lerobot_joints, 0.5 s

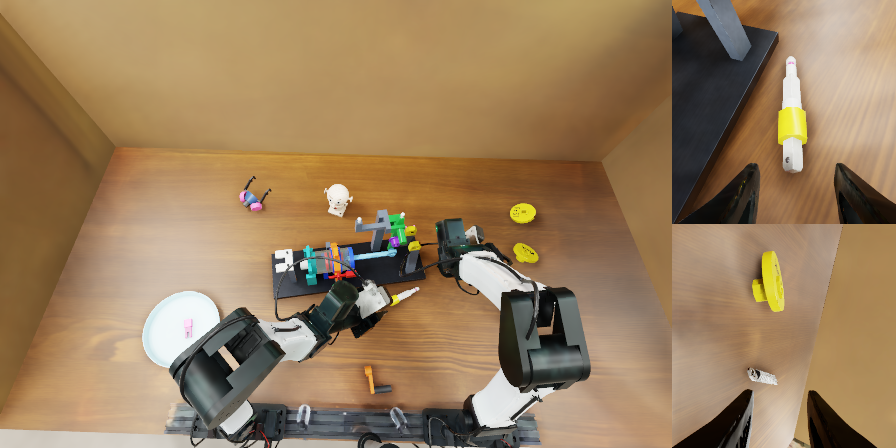R joints 6 105 58 -29 62 -19, 351 -363 98, 20 -86 -47, 15 -45 88, 32. L joints -42 100 30 33 15 13, 257 -58 47, 38 -73 -57, -89 -46 0, 42. Camera 12 40 895, 49 1 -87, 3 -100 0
{"right_j1.pos": 5.8, "right_j2.pos": 105.1, "right_j3.pos": 58.1, "right_j4.pos": -28.5, "right_j5.pos": 62.0, "right_j6.pos": -19.2, "right_grip.pos": 33, "left_j1.pos": -41.8, "left_j2.pos": 99.7, "left_j3.pos": 30.4, "left_j4.pos": 32.7, "left_j5.pos": 14.9, "left_j6.pos": 13.0, "left_grip.pos": 45}

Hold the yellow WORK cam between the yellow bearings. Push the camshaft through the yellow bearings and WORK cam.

{"right_j1.pos": 3.9, "right_j2.pos": 119.9, "right_j3.pos": 68.2, "right_j4.pos": -25.5, "right_j5.pos": 68.2, "right_j6.pos": -29.0, "right_grip.pos": 33, "left_j1.pos": -41.8, "left_j2.pos": 100.0, "left_j3.pos": 30.7, "left_j4.pos": 32.7, "left_j5.pos": 14.5, "left_j6.pos": 12.8, "left_grip.pos": 45}
